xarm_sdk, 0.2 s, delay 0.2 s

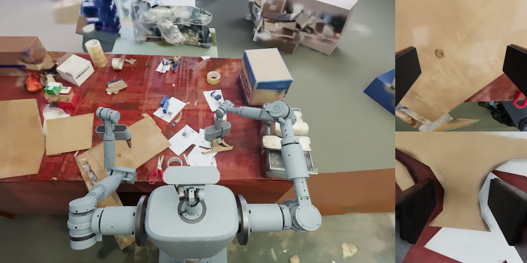R 539 -148 19, 0 0 -100, -32 95 0, 55. L 471 406 124, 4 -2 -100, -1 -100 2, 88. Camera -180 -7 1188, 57 -2 -82, -2 -100 1
right.set_servo_cartesian([538.6, -147.9, 19.0, -179.8, -0.3, -161.1])
right.set_gripper_position(529)
left.set_servo_cartesian([471.4, 406.5, 123.7, 178.6, -2.3, -0.7])
left.set_gripper_position(845)

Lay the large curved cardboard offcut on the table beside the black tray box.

right.set_servo_cartesian([538.6, -147.9, 15.5, -179.8, -0.3, -161.1])
right.set_gripper_position(377)
left.set_servo_cartesian([471.4, 406.5, 123.7, 178.6, -2.4, -0.6])
